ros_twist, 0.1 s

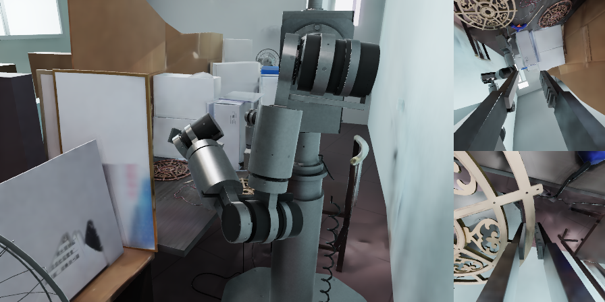R 218 -355 55, -1 0 -100, -2 -100 0, 11. L 333 42 359, 8 -96 -26, 95 0 30, 26. Base. Camera 74 1053 704, 17 -92 -34, -98 -18 0

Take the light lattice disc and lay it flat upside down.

right_twist: {linear: {x: 0.000, y: 0.000, z: 0.000}, angular: {x: 0.00, y: 0.00, z: 0.00}}
right_gripper: {position: 0.000}
left_twist: {linear: {x: 0.000, y: 0.000, z: 0.000}, angular: {x: 0.00, y: 0.00, z: 0.00}}
left_gripper: {position: 0.025}
cmd_vel: {linear: {x: 0.036, y: 0.033}, angular: {z: 0.10}}
